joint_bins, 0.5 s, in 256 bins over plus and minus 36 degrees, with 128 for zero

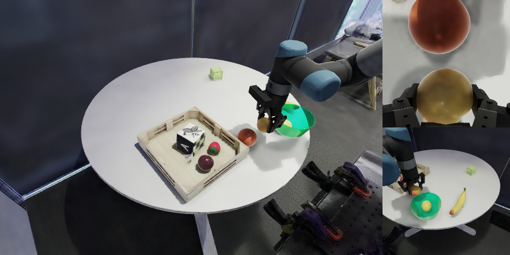R joints -200 -67 122 -144 -90 -91, 506 -45 75, -1 0 -100, 94 -34 -1, 54. Camera 247 531 606, 55 -45 -70, -63 -78 1

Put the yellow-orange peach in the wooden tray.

169 163 57 164 128 126 42
